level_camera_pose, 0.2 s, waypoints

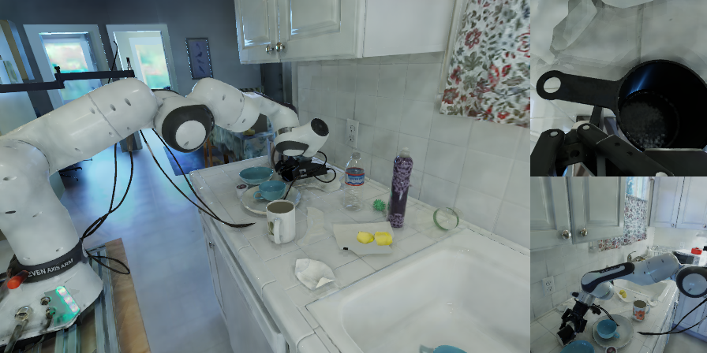R 70 453 1106, -27 70 66, -93 -1 -37, 88. Camera 489, -3 39 92, 100 7 0
R517613526473570566407499463088

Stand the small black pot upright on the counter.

R518614526474571565407500464088
